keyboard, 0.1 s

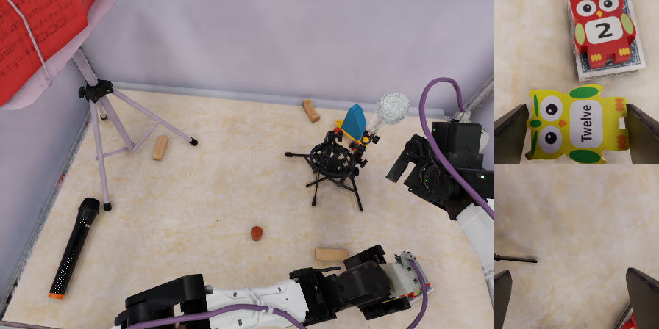R 369 611 299, 37 76 53, 82 0 -58, 85. L 290 727 120, 83 49 26, 29 2 -96, 70. Camera 797, 0 87 49, 100 0 0

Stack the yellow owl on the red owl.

L> d2 s2 e1 x15
